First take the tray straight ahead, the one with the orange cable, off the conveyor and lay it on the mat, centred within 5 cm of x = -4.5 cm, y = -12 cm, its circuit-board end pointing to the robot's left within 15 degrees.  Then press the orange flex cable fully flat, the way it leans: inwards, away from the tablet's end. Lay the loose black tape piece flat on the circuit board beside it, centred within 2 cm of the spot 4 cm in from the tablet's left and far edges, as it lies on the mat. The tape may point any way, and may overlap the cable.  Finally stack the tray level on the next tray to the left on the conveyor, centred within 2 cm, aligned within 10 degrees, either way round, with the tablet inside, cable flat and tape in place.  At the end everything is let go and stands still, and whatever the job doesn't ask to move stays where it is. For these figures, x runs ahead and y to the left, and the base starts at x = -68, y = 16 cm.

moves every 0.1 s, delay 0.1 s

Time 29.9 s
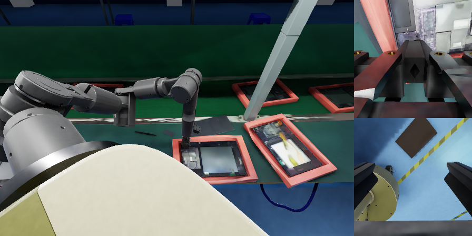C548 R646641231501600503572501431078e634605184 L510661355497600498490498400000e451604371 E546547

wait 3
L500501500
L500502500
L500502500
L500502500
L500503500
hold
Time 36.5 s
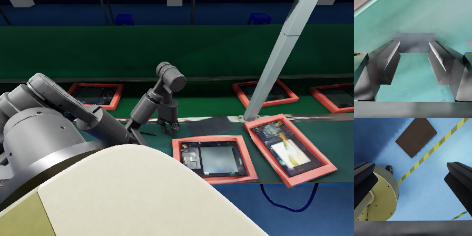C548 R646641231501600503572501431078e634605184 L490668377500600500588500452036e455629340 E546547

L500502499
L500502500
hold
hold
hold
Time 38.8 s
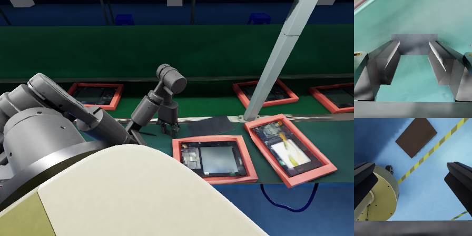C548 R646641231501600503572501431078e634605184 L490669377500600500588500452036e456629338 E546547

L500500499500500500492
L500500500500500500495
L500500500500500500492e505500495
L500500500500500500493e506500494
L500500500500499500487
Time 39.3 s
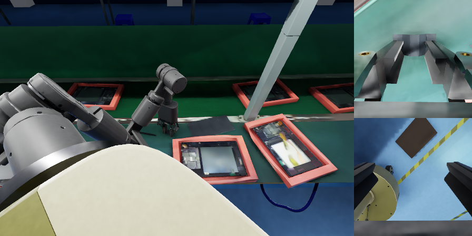C548 R646641231501600503572501431078e634605184 L490669377500600501587500452026e457629338 E546547

L500500499500499500489
L500499499500500500477
L500500499500500500486
L499500500500500500493
L499499499500500500495
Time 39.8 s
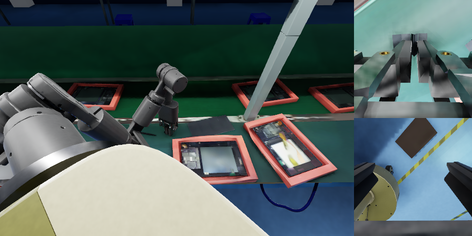C548 R646641231501600503572501431078e634605184 L491668377501600501587500452006e458629337 E546547

hold
hold
hold
hold
hold
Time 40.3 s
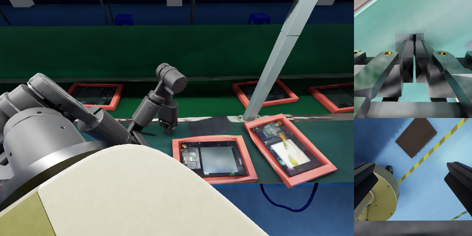C548 R646641231501600503572501431078e634605184 L491668377501600501588500452002e458629337 E546547

hold
hold
hold
hold
hold
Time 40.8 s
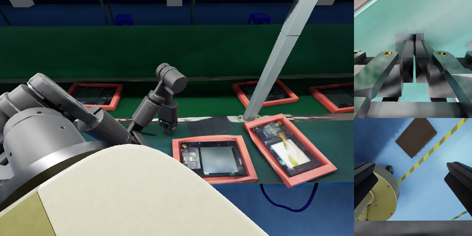C548 R646641231501600503572501431078e634605184 L491668377501600501588500452002e458629337 E546547

hold
L500499500
L500498500
hold
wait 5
L500490500
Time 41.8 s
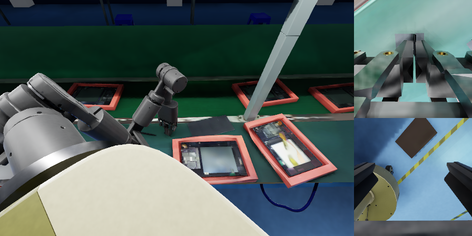C548 R646641231501600503572501431078e634605184 L490668377500600501588500452002e458629337 E546547

L500480500
L503476497500508500499
L506476495500516500499
L507476494500518500499
L507476494500518499499
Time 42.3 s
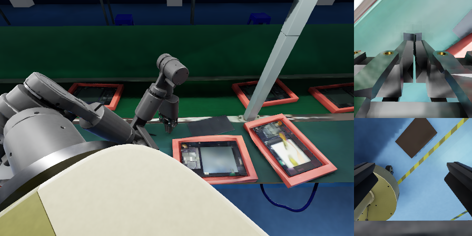C548 R646641231501600503572501431078e634605184 L491658374499600500579500439002e462625341 E546547

L504486497500510499499
L501497499
L500500500
hold
hold
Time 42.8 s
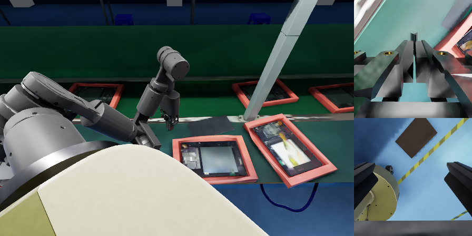C548 R646641231501600503572501431078e634605184 L493653374500600500571500429002e465623344 E546547

hold
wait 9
L507501496501506500499e502500498
L524502484501522501499e508499496
L540504470500539501499e513498494
L544505460499546500499e515498491
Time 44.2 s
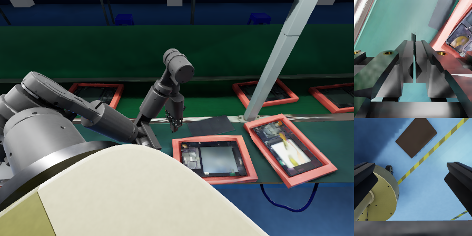C548 R646641231501600503572501431078e634605184 L500653369500600501552501414002e467622343 E546547

L538504460499541500499e513498491
L524503471500527500499e509498494
L508501488500510500499e503500498
L501500498
hold
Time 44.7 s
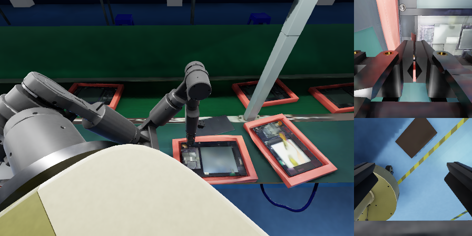C548 R646641231501600503572501431078e634605184 L514655355500600500503500400002e472622339 E546547

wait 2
L500503497
L500504495
L500504495
L500504495
L500504496e493501507
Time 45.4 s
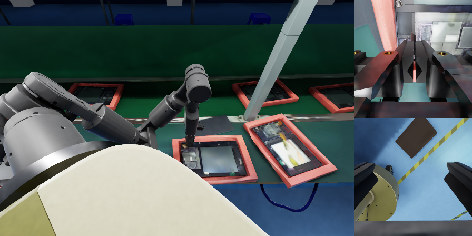C548 R646641231501600503572501431078e634605184 L513657354499600500503500400002e471623339 E546547

L500503496e492500509
L499503497
L500503497
L500502497
L501502497
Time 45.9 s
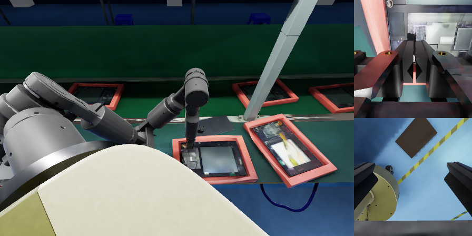C548 R646641231501600503572501431078e634605184 L513658351500600500503500400002e469623340 E546547

L501502497e495499508
L500502498e493498510
L499502499
hold
L500501498
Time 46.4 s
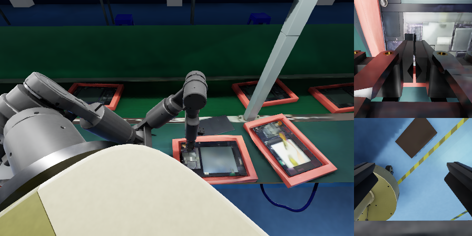C548 R646641231501600503572501431078e634605184 L513659350500600500503500400002e467624342 E546547

L500501498
L500501498e496498508
L500502498e495497509
hold
L500501499
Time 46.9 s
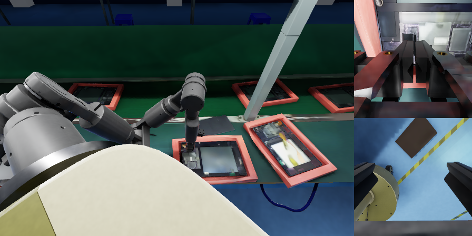C548 R646641231501600503572501431078e634605184 L513660349500600500503500400002e465624344 E546547

L501501498
L500502498
L500502498e496498507
Le496496510
hold
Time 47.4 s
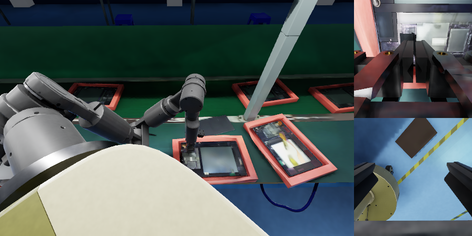C548 R646641231501600503572501431078e634605184 L514661348500600500503500400002e465623345 E546547

hold
hold
hold
hold
hold
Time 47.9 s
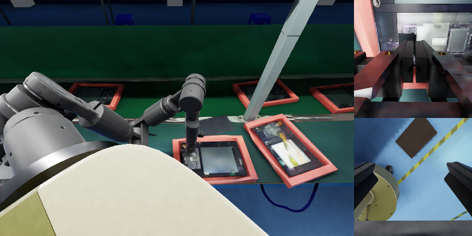C548 R646641231501600503572501431078e634605184 L514660348500600500503500400002e464623346 E546547

hold
L500499500
L500499500500500500514
L500500500500500500505
L500500500500500500505e497496509
